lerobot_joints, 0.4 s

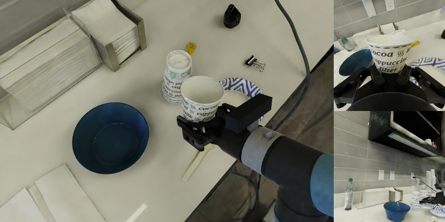R joints -199 -75 147 -221 -69 3, 526 48 91, 87 6 -48, -6 -97 -23, 63. Camera 391 230 548, 35 -28 -89, -64 -77 -2
{"j1.pos": -199.5, "j2.pos": -74.9, "j3.pos": 147.2, "j4.pos": -221.1, "j5.pos": -69.5, "j6.pos": 3.2, "grip.pos": 74}

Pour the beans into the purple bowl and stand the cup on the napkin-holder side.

{"j1.pos": -206.3, "j2.pos": -84.1, "j3.pos": 149.7, "j4.pos": -205.9, "j5.pos": -62.4, "j6.pos": 2.8, "grip.pos": 74}
